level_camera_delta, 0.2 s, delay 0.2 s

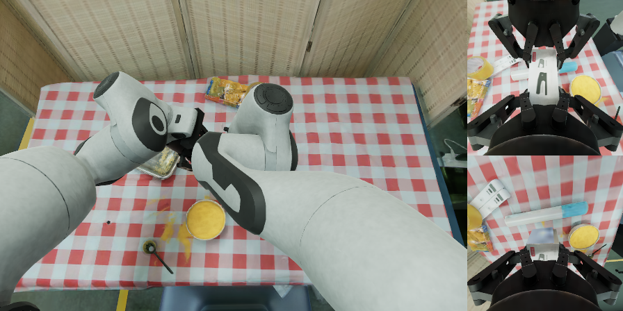R -25 718 287, -25 97 5, -18 0 -98, 52. L -91 720 298, 49 87 -9, -18 0 -98, 53. Camera 878, -2 92 38, 100 2 0

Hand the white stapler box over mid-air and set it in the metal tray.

R500500499500500500528 L500500500500500500460
